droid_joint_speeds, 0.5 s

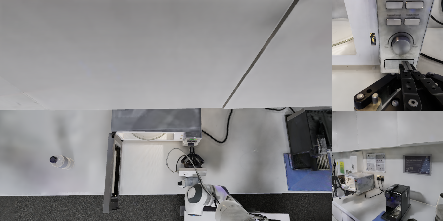R joints 16 3 26 -149 -129 125 -24, 488 272 56, 95 2 -30, 2 -100 1, 0. Camera 270 402 1532, 28 1 -96, 3 -100 0

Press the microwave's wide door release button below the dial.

[0.00, 0.00, 0.00, 0.01, 0.00, 0.00, 0.00, 1.00]
